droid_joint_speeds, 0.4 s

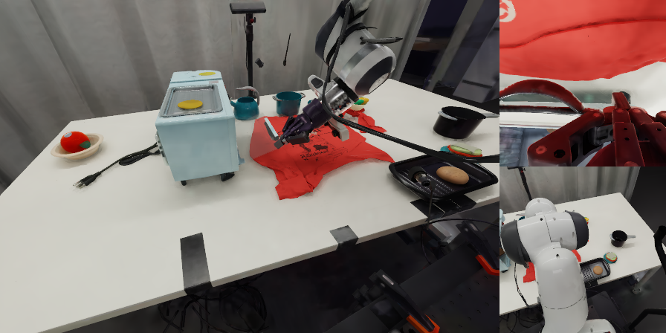R joints -14 33 10 -116 70 132 -140, 609 93 68, 21 73 -65, -97 25 -3, 0. Camera 159 382 404, 72 -30 -62, -41 -91 -3

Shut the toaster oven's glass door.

[0.16, -0.19, 0.03, 0.01, 0.00, 0.04, 0.27, 1.00]
